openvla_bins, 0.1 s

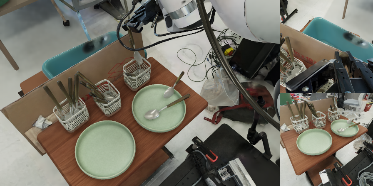R -42 -228 788, -71 15 69, 33 -79 52, 15. Camera 822, 0 -55 -84

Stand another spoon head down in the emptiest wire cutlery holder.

129 133 136 128 128 128 0
